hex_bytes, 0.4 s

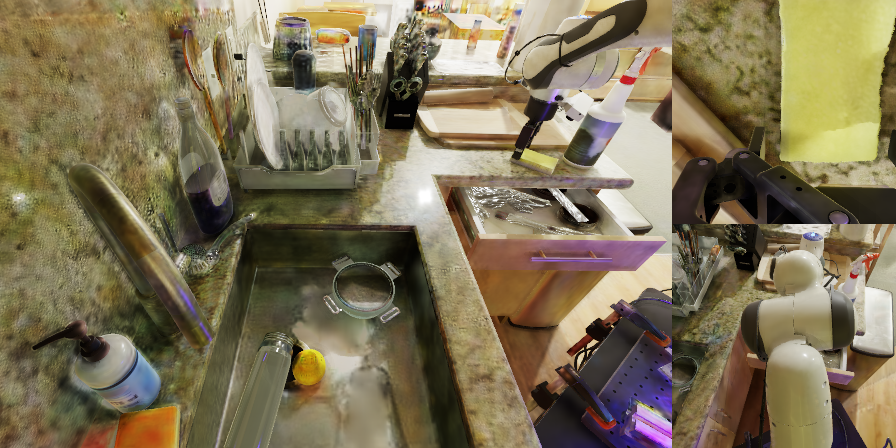R 562 491 851, 0 100 -1, -64 -1 -77, 89. Camera 665, 2 68 73, 100 -3 0

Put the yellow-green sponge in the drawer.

8078018108047FB7FD9AE
